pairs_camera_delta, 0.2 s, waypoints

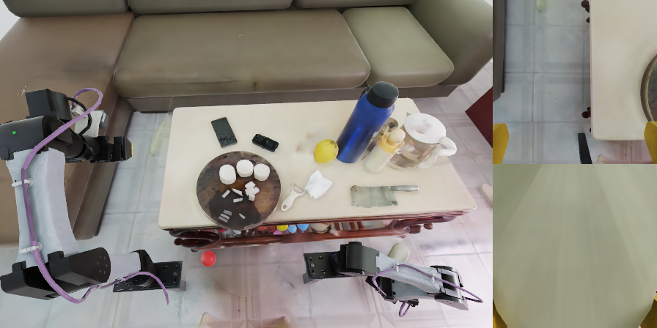R 635 563 1092, 39 27 88, 74 48 -47, 80. L -380 -33 641, -2 5 100, 100 -6 2, 93. Camera 1290, 0 -53 -85

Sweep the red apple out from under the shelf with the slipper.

R: position x=-23 y=-7 z=+1 rotation rx=+3.7 ry=-9.8 rz=-3.4 grip=-41 | L: position x=+0 y=+0 z=+0
